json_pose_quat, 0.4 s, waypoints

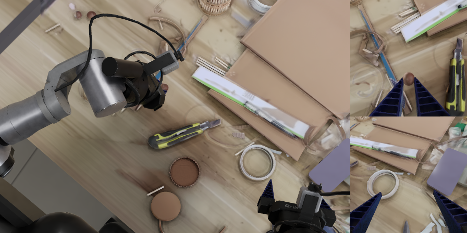R 385 -155 86, 70 36 -62, 45 -89 -1, 102. L 396 247 69, 48 -20 -86, -39 -92 -1, 22. Camera 171 32 1023, 19 14 -97, 61 -79 0
{"right": {"position": [0.385, -0.155, 0.086], "rotation": [0.107, -0.875, -0.206, -0.424], "gripper": 0.102}, "left": {"position": [0.396, 0.247, 0.069], "rotation": [0.050, 0.943, -0.194, 0.264], "gripper": 0.022}}

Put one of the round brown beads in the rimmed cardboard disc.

{"right": {"position": [0.364, -0.193, 0.101], "rotation": [0.077, -0.886, -0.156, -0.431], "gripper": 0.103}, "left": {"position": [0.363, 0.195, 0.070], "rotation": [0.051, 0.943, -0.198, 0.263], "gripper": 0.011}}
